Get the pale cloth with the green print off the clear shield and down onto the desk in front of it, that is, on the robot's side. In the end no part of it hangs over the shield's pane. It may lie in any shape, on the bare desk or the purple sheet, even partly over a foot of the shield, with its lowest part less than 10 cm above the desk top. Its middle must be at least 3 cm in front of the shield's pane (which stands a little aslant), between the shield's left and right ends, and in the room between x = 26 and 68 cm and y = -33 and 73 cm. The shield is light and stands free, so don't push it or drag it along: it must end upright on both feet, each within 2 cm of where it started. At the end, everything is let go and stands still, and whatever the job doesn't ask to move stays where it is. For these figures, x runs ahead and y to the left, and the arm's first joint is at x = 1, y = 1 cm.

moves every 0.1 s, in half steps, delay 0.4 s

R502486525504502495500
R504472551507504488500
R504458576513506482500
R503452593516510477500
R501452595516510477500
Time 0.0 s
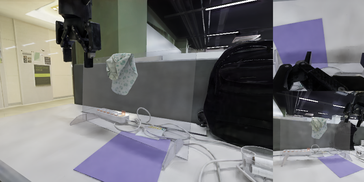C507 R461498342490597521417481552088e400405233

R501456595518510476500
R503458599519512474500
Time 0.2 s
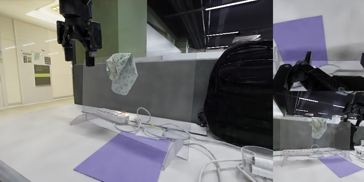C507 R462497345493597523417482552088e400405234

R504464589516510477500
R505466590515512476500
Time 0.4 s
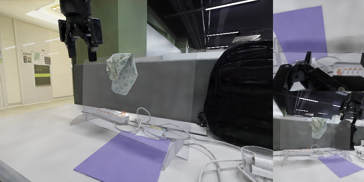C507 R462493351500596527417485553088e399405234

R510466591516512474500
R513470587515512473500
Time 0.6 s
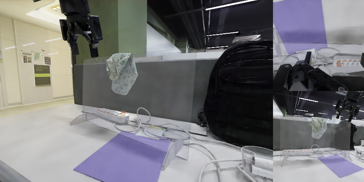C507 R462490358507594532417488554088e399404235

R518472591515512473500
R520472595515512473500
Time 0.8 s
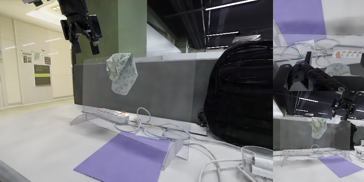C507 R461487364513592537417490555088e398404237

R523472595515510476500
R524476596511508481500
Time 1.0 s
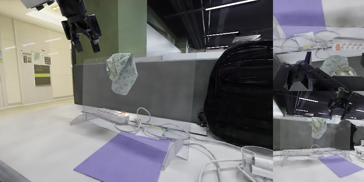C507 R460485370520589541418492557088e397403240

R526480590509506486500
R526482584506506490500
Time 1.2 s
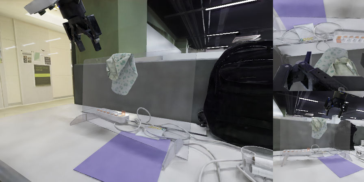C507 R461483376527586544419495559088e396402244

R523486566502504494500
R522488558
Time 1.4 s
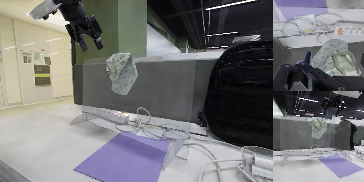C507 R461481382533582546420498561088e394401249

R523490551
R521490546
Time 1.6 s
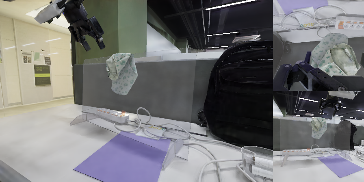C507 R463480388536580548421499562088e394400254

R519492542
R518492538
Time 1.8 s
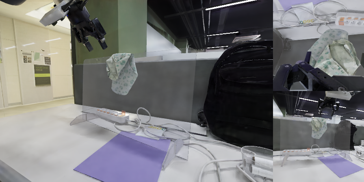C507 R464479392538579548422500562088e395399258

R517494535
R517494533
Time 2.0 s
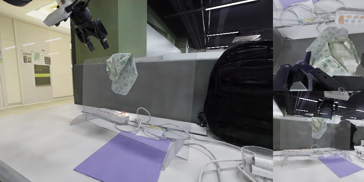C507 R465479394538579548422500562088e396398261

R518494531
R517494530
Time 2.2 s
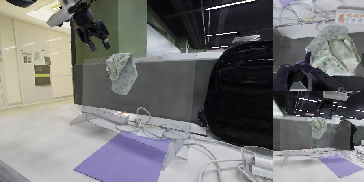C507 R466479396538579548422500562088e397397263

R515494526
R512494520
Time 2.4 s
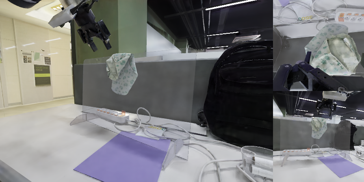C507 R466478398538579548422500562088e398397264

R509494518
R508494515
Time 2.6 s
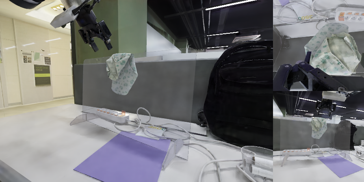C507 R467478399538580547422500562088e399397265

R507494514
R507494514
